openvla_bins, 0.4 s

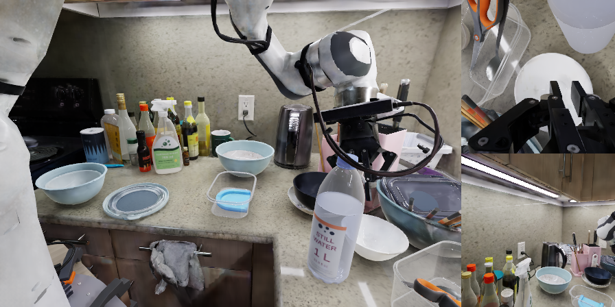R 276 86 499, 1 99 -10, -77 8 64, 18. Camera 400, 0 -93 -36

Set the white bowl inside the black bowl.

111 137 143 121 115 105 52
